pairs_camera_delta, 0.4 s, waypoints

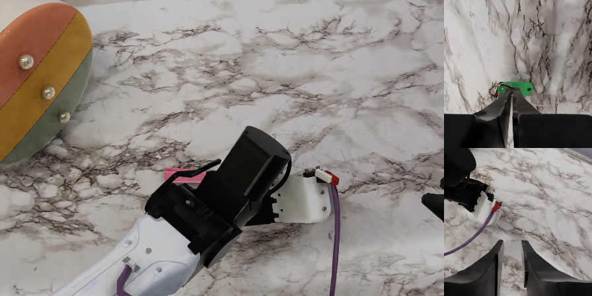R 216 40 500, -61 -51 61, 76 -60 25, 23. L 22 56 739, 35 -12 93, 17 98 6, 5. Camera 754, -2 -38 -92

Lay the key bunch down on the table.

R: position x=+0 y=+0 z=+0 grip=+1 | L: position x=+4 y=-2 z=+18 rotation rx=-2.3 ry=-1.8 rz=+0.8 grip=-5
